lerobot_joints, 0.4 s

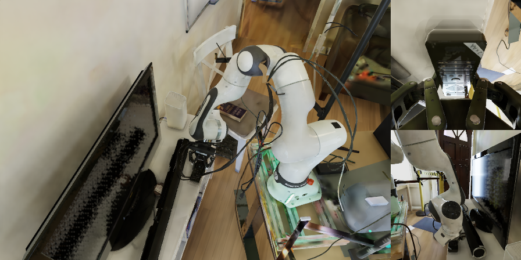R joints -76 54 27 -132 19 164 39, 208 343 13, -49 21 -85, -40 -92 0, 55. Camera -472 417 1223, 62 -5 -79, -8 -100 0
{"j1.pos": -76.0, "j2.pos": 53.7, "j3.pos": 26.7, "j4.pos": -131.6, "j5.pos": 19.3, "j6.pos": 164.2, "j7.pos": 38.7, "grip.pos": 62}

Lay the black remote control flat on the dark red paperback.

{"j1.pos": -77.1, "j2.pos": 49.2, "j3.pos": 28.0, "j4.pos": -134.2, "j5.pos": 20.1, "j6.pos": 162.5, "j7.pos": 39.6, "grip.pos": 17}
